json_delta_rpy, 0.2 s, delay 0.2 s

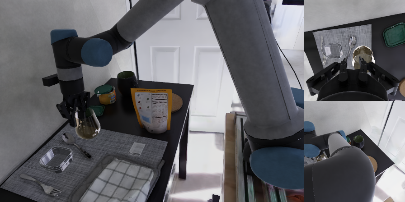R 632 52 105, 1 16 -99, -9 -98 -16, 38. Camera 173 506 536, 30 -79 -54, -94 -32 -6

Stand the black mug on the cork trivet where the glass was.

{"arm": {"position": {"x": 0.1, "y": -1.9, "z": 10.2}, "grip": 0.45}}
